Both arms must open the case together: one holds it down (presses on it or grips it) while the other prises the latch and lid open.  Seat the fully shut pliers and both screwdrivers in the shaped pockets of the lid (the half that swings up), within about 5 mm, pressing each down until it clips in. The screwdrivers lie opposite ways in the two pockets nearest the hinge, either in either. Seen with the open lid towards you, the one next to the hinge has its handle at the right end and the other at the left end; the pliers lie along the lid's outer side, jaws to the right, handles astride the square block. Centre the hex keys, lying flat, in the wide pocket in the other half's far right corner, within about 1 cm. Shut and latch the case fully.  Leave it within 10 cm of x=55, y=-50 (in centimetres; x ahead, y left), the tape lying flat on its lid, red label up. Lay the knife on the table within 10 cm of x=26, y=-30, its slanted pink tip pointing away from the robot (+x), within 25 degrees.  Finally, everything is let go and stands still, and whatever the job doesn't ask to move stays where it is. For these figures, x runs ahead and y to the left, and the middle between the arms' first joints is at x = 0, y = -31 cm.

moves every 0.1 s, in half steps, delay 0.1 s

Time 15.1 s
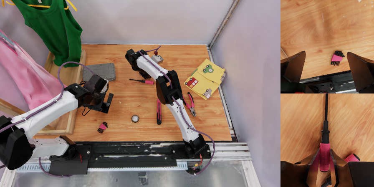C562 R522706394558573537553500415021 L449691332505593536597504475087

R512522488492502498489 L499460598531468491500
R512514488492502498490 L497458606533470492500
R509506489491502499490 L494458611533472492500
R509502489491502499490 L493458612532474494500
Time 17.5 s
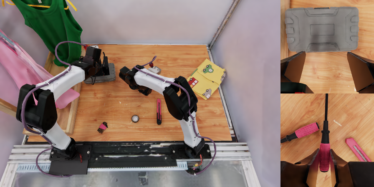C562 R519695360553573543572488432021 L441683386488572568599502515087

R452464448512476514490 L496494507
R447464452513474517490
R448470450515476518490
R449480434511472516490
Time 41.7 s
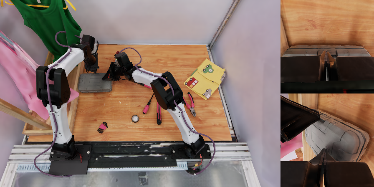C562 R448696384417548529554583514000 L433698396497592538600501507000

R523572488487504478500 L497556466476502504500
R523572488488504481500 L497556466476502504500
R524570491488504481500 L497556466475502503500
R524570491488504481500 L497556466475502503500
R523572488487504478500 L497556466475502503500
R523572488489504479500 L496562472474502505500
R523572488488504481500 L496568479472502504500
R524570491488504481500 L495570492470502503500
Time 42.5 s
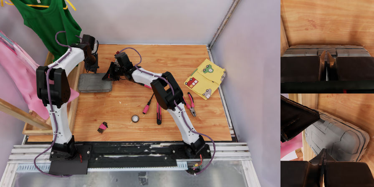C562 R448696384417548529554583514000 L433699396497592538600501507000

R525572490488504481500 L494570499470502503500
R525572490489506479500 L494544506475502503500
R523572488489506479500 L495516509482502503500
R525572490489506479500 L494502513487502502500
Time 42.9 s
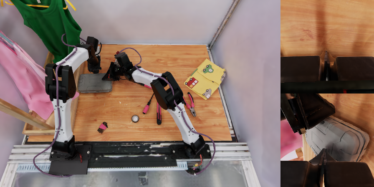C562 R448696383417548529553583514000 L433708399495595531600503506000

R525572490489506479500 L494494522493502500500
R524572491489506479500 L494484522500502500500
R524572491489506479500 L493476519503502499500
R524572491489506479500 L492468509505502499500
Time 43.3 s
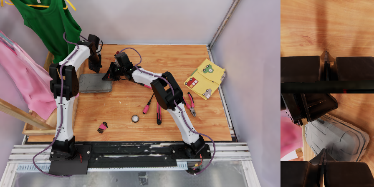C562 R448696383417548529553583514000 L434708402495596527600503506000

R525572490489506479500 L494460510510502499500
R528542489489506479500 L495448504515502498500
R532512486489504479500 L497436498518502497500
R534484483489504479500 L498420496523502497500
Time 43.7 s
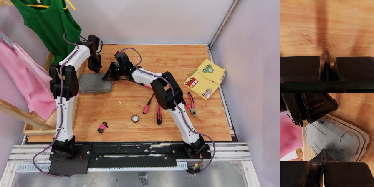C562 R448696383417548529553583514000 L433709400495596526600504506000

R533482485489504479500 L500418512525502497500
R555478498492502483500 L501426517511502497500
R573472519496502488500 L501440517497502498500
R586468529498500492500 L502452513483502497500
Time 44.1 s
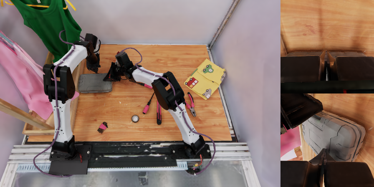C562 R451696382420554527558581510000 L433701399496595531600502506000

R580468530500502493500 L500474500480502497500
R576466530 L495500478477502500540
R561466523 L490512466478500501540
R551462519507498500500 L490502478486500501540
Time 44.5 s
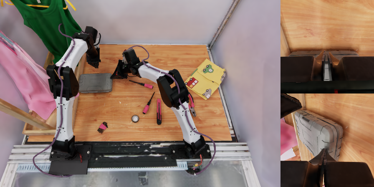C562 R462698386423558527562579506000 L435696402497596527600502506022

R537444520510496506500 L492494493494500499525
R524430522514494511500 L493492500498500499521
R511424513514492511500 L493496503500500500511
R505422510516492512500 L495500501
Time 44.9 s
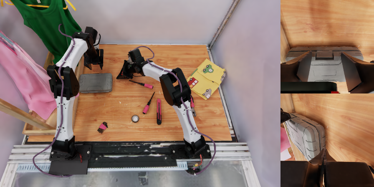C562 R470702389427562527565576502000 L434696400497597524600502506062

R504422509515492514500
R506420513515492514500
R508418517515494514500
R512418519515494514500
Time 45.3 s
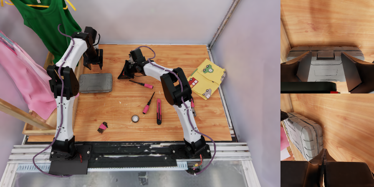C562 R471702389426563526565576502000 L433696400497597523600502506062

R504416516515494514500
R497416512517494515500
R492416509517492515500
R490416508517492515500
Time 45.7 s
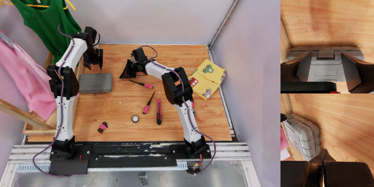C562 R474702390427563526565576502000 L433696400497597523600502506062

R489416507517492515500
R489416510517494515500
R491418511516494512500
R493424512516496512500
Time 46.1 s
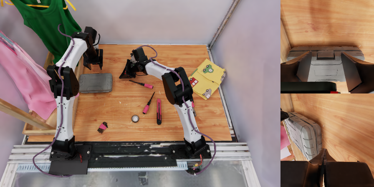C562 R473700390425561525564577503000 L433696400497597523600502506062

R493442512514498508500
R495468511509500505500
R495492509
R497506505
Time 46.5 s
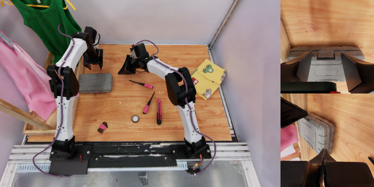C562 R473691391422556527560579509000 L433696400497597523600502506062

R497506505
R497508505
R498510503
R499514502
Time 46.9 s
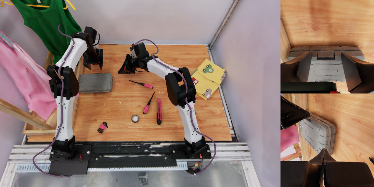C562 R472690391421555528560580510000 L433696400497597523600502506062

R500516500
R501518498
R501516498
R501516498
R501516498
R501516498
R501512498
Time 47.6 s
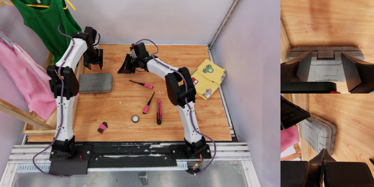C562 R472690392421555528560580510000 L433696400497597523600502506062

R501508498
hold
hold
hold
R482502484 L500498496505500499460
